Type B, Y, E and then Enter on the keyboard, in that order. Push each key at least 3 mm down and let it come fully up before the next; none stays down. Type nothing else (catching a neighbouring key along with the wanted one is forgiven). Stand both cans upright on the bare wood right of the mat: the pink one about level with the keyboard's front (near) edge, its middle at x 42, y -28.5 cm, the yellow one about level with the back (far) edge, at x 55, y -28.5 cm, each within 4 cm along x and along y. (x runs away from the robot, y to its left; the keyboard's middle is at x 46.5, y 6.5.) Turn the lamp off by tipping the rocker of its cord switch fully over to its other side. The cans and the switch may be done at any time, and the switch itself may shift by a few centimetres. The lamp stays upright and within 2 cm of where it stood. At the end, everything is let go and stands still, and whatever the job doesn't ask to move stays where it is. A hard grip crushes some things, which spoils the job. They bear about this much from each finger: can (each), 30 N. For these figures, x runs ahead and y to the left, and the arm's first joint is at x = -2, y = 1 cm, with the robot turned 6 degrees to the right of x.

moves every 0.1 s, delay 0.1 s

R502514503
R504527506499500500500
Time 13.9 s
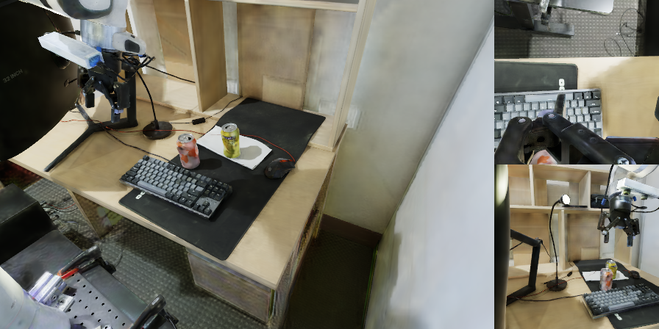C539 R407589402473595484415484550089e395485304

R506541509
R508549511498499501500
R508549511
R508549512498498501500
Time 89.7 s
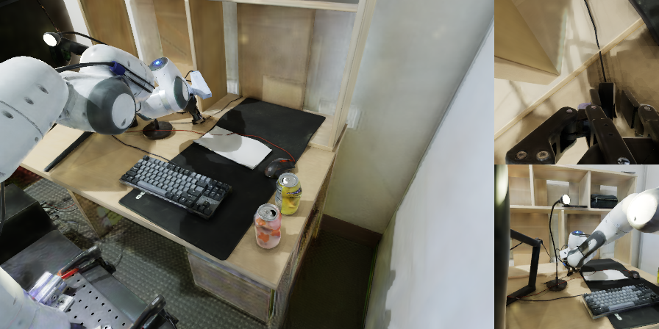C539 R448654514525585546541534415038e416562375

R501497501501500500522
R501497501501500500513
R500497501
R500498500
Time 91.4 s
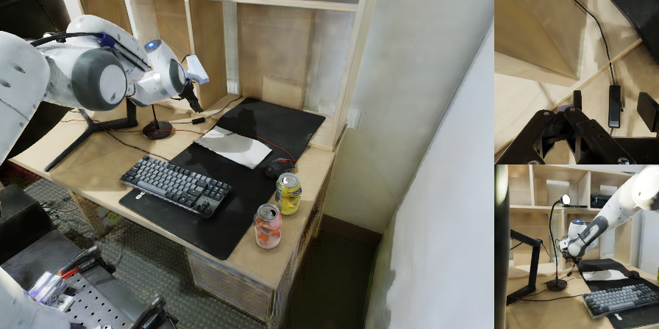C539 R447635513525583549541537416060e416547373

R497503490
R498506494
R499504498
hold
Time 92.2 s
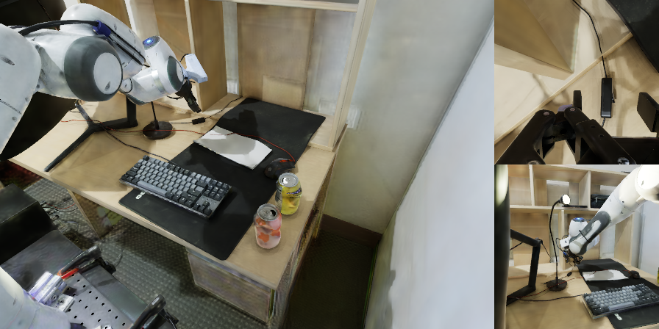C539 R446636510524585547540535416060e416543371

hold
hold
hold
hold
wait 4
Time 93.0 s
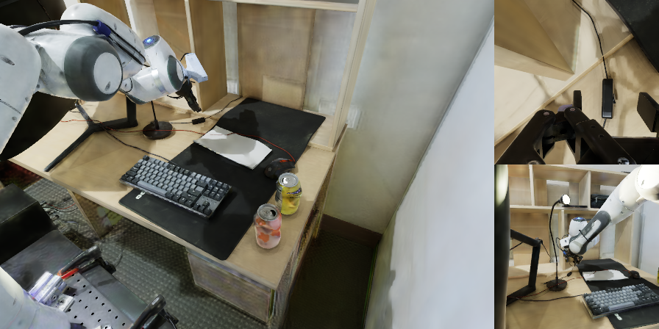C539 R447635511525585547540536416060e416543371

hold
hold
hold
hold
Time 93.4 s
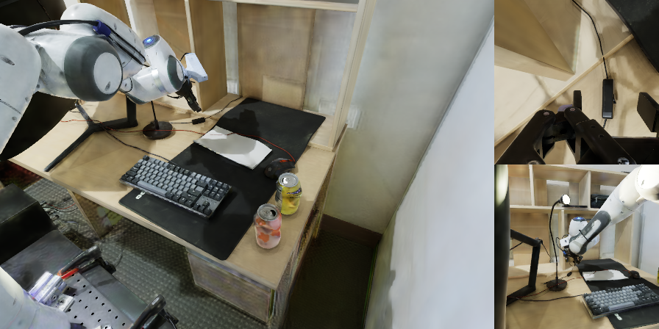C539 R447635511525585547540536416060e416543371

hold
hold
hold
hold
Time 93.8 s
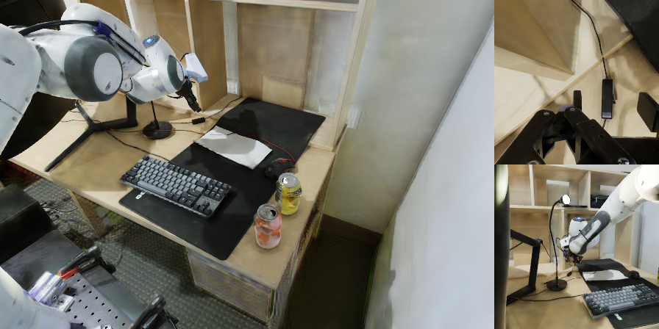C539 R447636510525585547540535416060e416543371

done
